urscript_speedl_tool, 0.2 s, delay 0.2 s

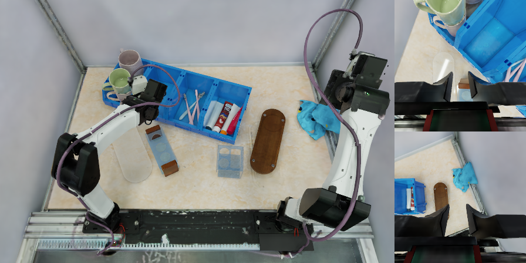R 406 649 467, 27 69 67, 92 0 -38, 47. L -236 825 552, -40 65 65, 90 12 43, 40. Camera 964, -2 87 49, 100 3 0

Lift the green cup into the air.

speedl(in_tool([0.000, 0.000, 0.000, 0.00, 0.00, 0.00]), a=5) # right
rq_move(118) # right
speedl(in_tool([0.095, 0.003, 0.082, -0.09, 0.30, -0.03]), a=5) # left
rq_move(129) # left
